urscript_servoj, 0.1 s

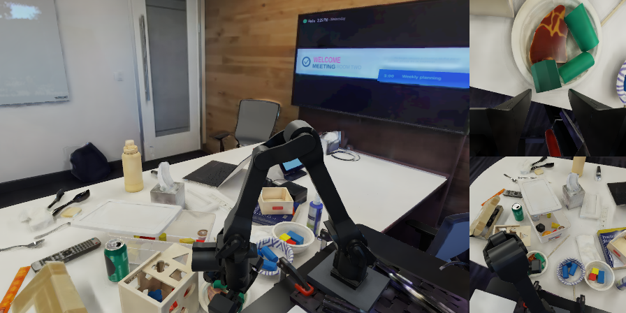R joints 47 121 45 -18 13 31, 203 162 60, 12 -20 -97, 27 -94 22, 49. Camera -177 565 659, 68 -66 -34, -69 -73 3
servoj([0.8217, 2.1042, 0.7835, -0.3126, 0.2250, 0.5391])
rq_move(108)

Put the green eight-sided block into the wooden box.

servoj([0.8207, 2.1120, 0.7853, -0.3087, 0.2271, 0.5392])
rq_move(105)
